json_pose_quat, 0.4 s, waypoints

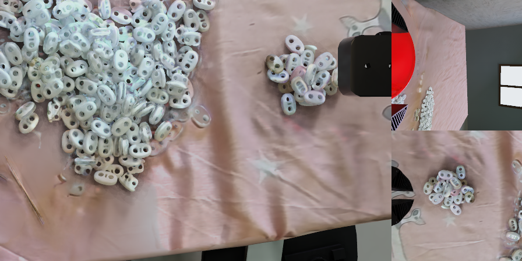R 460 -411 44, 7 10 -99, 99 -11 6, 11. L 480 223 242, 95 -15 -26, -16 -99 1, 94. Camera 439 -60 858, -2 -19 -98, -14 -97 19
{"right": {"position": [0.460, -0.411, 0.044], "rotation": [0.013, -0.742, -0.668, -0.059], "gripper": 0.011}, "left": {"position": [0.480, 0.223, 0.242], "rotation": [0.052, 0.791, -0.059, 0.607], "gripper": 0.094}}

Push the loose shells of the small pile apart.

{"right": {"position": [0.461, -0.412, 0.038], "rotation": [0.003, -0.694, -0.720, 0.001]}}
